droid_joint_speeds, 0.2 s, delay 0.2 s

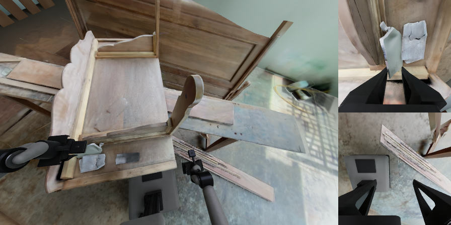R joints 56 36 17 -128 20 57 -3, 180 -300 -176, 18 -1 -98, 0 -100 1, 89. L joints -55 81 -80 -123 -3 26 -50, 351 270 92, -2 -7 -100, -100 5 2, 33. Torso joints 644. Base. Camera 282 -90 586, 37 -15 -91, -16 -98 10

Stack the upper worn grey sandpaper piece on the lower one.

[0.00, 0.00, 0.00, 0.00, 0.00, 0.00, 0.00, 0.01, -0.01, -0.01, -0.02, -0.07, 0.01, 0.09, 0.04, 0.62, 0.000, 0.000, 0.000, 0.00]
